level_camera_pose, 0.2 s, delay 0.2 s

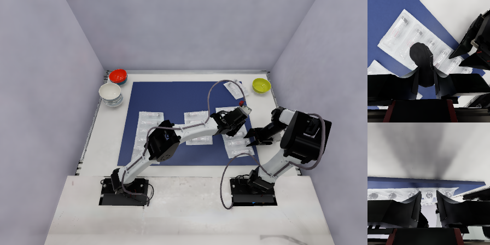R 345 831 340, -30 95 -6, 15 -2 -99, 43. L 252 791 401, 50 73 48, 71 -3 -70, 35. Camera 851, 0 88 48, 100 0 0
R586708335470595494515498401043 L563698350550573548571497430035

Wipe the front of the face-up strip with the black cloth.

R588710335473596493515497401043 L559701369551570549570500428024
